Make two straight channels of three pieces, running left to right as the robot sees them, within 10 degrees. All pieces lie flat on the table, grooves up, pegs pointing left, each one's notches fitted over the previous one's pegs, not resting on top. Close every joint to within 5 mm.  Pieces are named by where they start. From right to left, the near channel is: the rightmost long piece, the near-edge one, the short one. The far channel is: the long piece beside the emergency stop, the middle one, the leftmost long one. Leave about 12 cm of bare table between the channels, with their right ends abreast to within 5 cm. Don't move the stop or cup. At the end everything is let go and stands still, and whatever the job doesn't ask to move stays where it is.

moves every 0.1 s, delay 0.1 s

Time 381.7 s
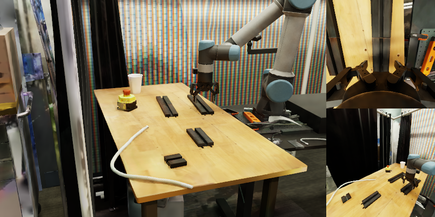C519 R553622623501600500598500518085

R497490488
hold
hold
hold
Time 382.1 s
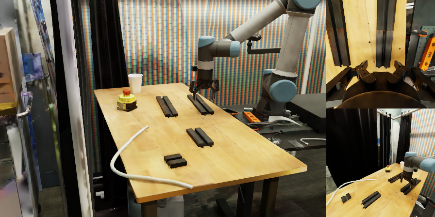C519 R552618618501600500598499521085

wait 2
R495498493
R483497475
R469497448
R460500418500499500500
R460505392500498500500
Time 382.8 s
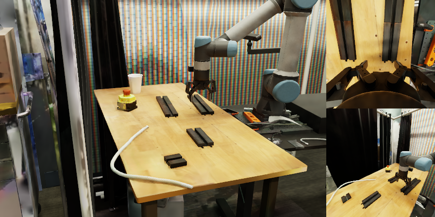C519 R544617606500600500598500521085

R469513372
R484519364500498500500
R500523370
R510522392500498500500
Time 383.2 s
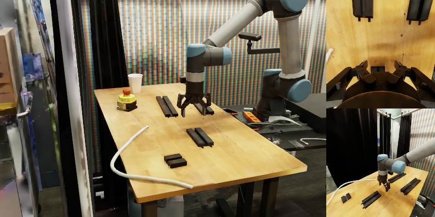C519 R535621561500600500597500523085

R512517429
R507509468
R502504492
hold
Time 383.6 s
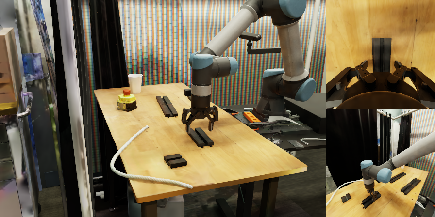C519 R538626537500600500597500524085

hold
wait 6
R501506501
R501512502
R502516503
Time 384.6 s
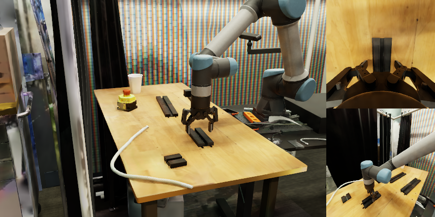C519 R538627537500600500597500524085

R501512502
R501507501
R501503501500500500474
R501501501500500500474
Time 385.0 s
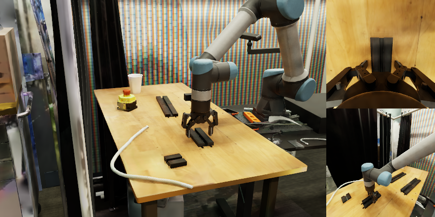C519 R538631538500600500597500524084

R501501501500500500475
R500500501500500499492
R501499501
R500499501
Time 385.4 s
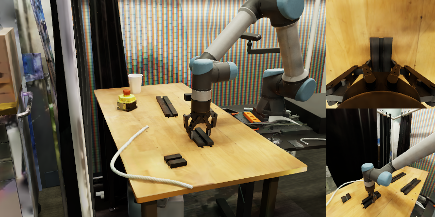C519 R538631538500600500597500524060

R501498501
hold
hold
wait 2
R500485501500500500460
